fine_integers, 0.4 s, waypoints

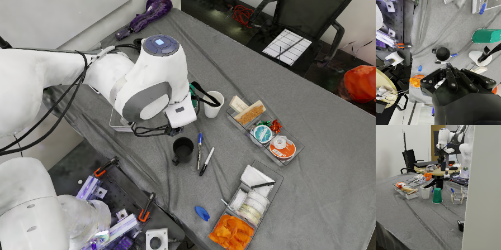R 405 -73 258, 2 -7 -100, 97 25 0, 0. Camera 182 -291 894, 35 29 -89, 64 -77 0
40460,-7302,25780,18872,24373,-607,0

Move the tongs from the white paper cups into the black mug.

44507,-3851,24607,16717,23568,-2229,5317
